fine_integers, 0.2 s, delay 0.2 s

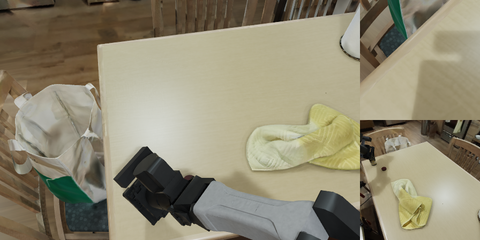R 311 306 58, 45 44 -78, 70 -71 0, 44. Camera 44 284 797, 56 -9 -83, -16 -99 0
31051,30614,5779,-25372,-10412,-8996,4412

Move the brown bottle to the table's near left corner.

31925,31775,6025,-24749,-10318,-9890,3384
